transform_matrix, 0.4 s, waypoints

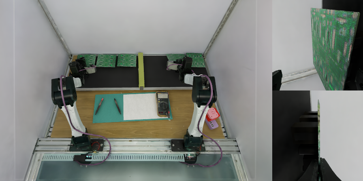R 589 -306 111, 92 3 -38, 38 0 92, 2. L 570 398 99, 94 3 -34, -33 -1 -94, 86. Camera -164 7 950, 51 0 -86, 0 -100 0
right matrix: -0.025 0.381 0.924 0.589 1.000 0.003 0.025 -0.306 0.007 0.925 -0.381 0.111; gripper: 0.002
left matrix: 0.037 -0.335 0.942 0.570 -0.999 -0.014 0.034 0.398 0.002 -0.942 -0.335 0.099; gripper: 0.086

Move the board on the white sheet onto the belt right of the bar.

right matrix: -0.044 0.344 0.938 0.590 0.999 0.013 0.043 -0.299 0.003 0.939 -0.344 0.105; gripper: 0.000
left matrix: 0.038 -0.353 0.935 0.575 -0.999 -0.017 0.035 0.398 0.004 -0.936 -0.353 0.102
